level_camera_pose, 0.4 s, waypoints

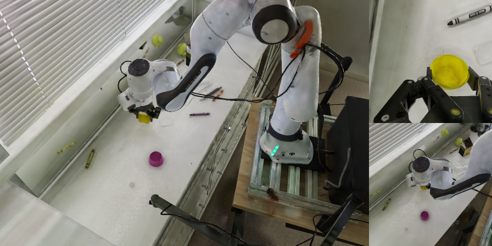R -162 955 784, -6 98 20, 97 10 -21, 58. Camera 1004, 0 78 62, 100 -1 0
R459739446494598520597510479058

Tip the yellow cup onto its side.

R466739439484595474589503455018
